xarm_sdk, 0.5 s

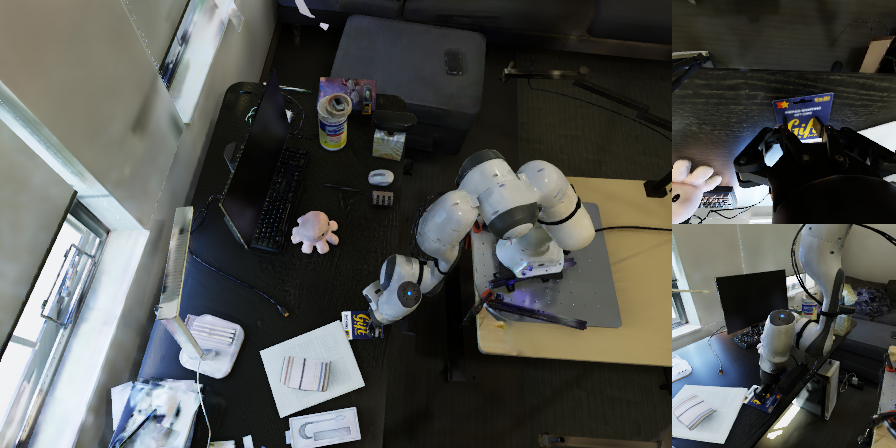R 495 255 14, 27 0 -96, 3 100 1, 49. Camera 558 627 1514, 4 -44 -90, -100 -6 -1
arm.set_servo_cartesian([494.6, 255.4, 13.7, 179.4, 15.5, 178.1])
arm.set_gripper_position(475)

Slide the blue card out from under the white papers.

arm.set_servo_cartesian([436.8, 249.3, 11.8, 179.8, 13.9, 170.8])
arm.set_gripper_position(478)
